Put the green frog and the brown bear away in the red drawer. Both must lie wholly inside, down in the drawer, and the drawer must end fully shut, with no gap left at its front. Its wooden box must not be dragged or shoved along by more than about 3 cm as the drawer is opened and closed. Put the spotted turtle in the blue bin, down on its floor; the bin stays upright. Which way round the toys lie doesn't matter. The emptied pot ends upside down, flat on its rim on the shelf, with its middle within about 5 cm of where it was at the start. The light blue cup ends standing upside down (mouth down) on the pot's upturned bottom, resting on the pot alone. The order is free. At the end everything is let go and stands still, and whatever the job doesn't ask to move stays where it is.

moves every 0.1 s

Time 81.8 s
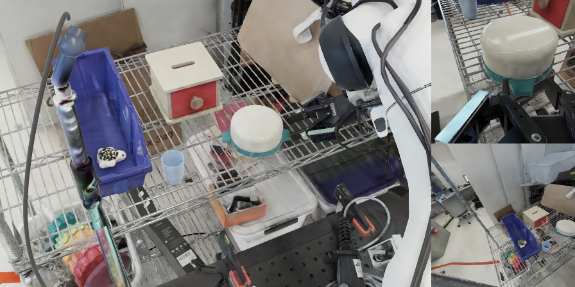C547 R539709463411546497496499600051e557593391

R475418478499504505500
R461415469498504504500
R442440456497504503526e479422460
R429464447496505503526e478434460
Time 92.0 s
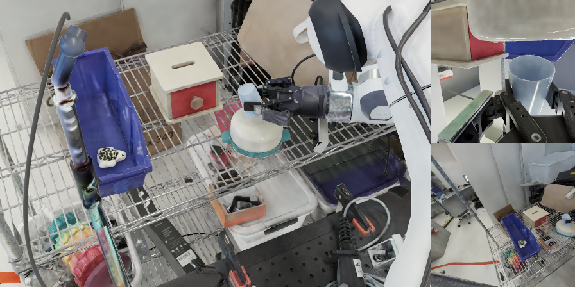C547 R512684462401507513487500401044e552584388

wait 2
R500506500
R500512500
R500516500
R500520501
R500515502
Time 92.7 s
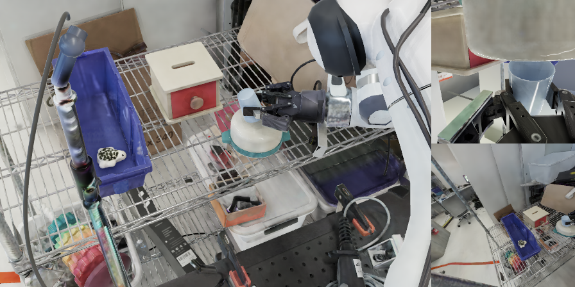C547 R512688461401507512488499401044e552586389

R500510503
R500504504
R500502504
R500502504
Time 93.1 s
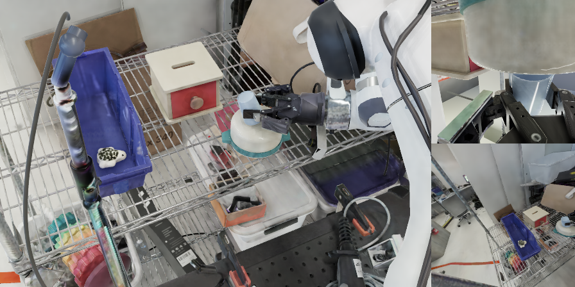C547 R512689461401507512488500401044e552587389

R500502503
R501502503
R501502503
R501502503
R501502502
